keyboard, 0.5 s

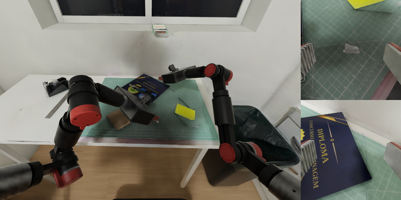R 90 391 630, -45 53 72, 85 -1 53, 70. L 1 390 357, 52 75 42, 61 1 -79, 70. Base. Head 0 42. Camera 487, 0 67 74, 100 -1 0

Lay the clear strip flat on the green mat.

esc
